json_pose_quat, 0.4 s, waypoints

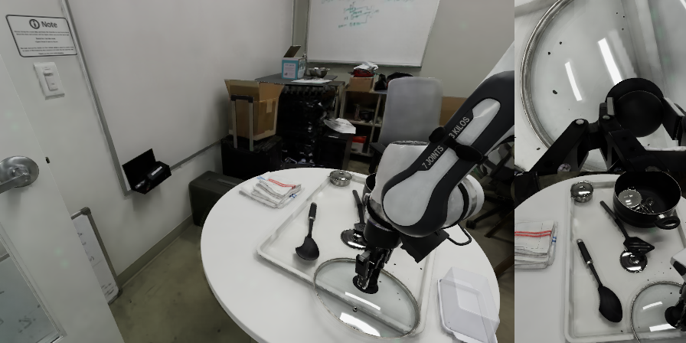R 539 109 72, -2 15 -99, 18 97 15, 46. Camera 434 606 598, 61 -64 -47, -72 -69 -1
{"arm": {"position": [0.539, 0.109, 0.072], "rotation": [0.018, -0.087, -0.993, -0.075], "gripper": 0.046}}

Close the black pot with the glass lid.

{"arm": {"position": [0.541, 0.097, 0.213], "rotation": [0.028, -0.106, -0.993, -0.048], "gripper": 0.006}}
